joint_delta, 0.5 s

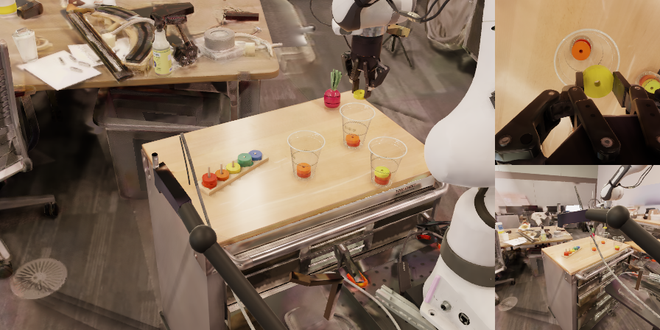R joints -24 23 10 -112 -8 135 -117, 591 -155 172, 0 -1 -100, -94 -33 1, 36. Camera -492 669 913, 73 -34 -59, -42 -91 0

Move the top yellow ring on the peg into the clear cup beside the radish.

R495529502516502508477490
